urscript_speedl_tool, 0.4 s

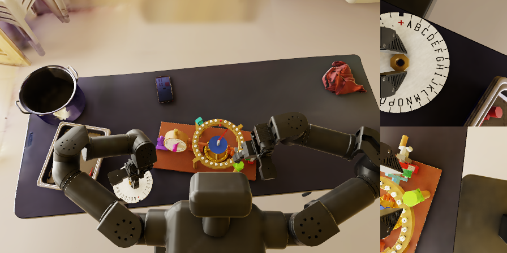R 206 1136 333, -4 100 4, -98 -3 -20, 59. L -287 1295 274, -23 97 -11, -43 0 90, 30. Camera 1351, -2 92 39, 100 2 0

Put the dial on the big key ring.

speedl(in_tool([-0.090, -0.179, -0.070, -0.29, -0.28, 0.99]), a=5) # right
rq_move(112) # right
speedl(in_tool([-0.091, -0.008, -0.170, 0.09, -0.17, -0.97]), a=5) # left
rq_move(255) # left
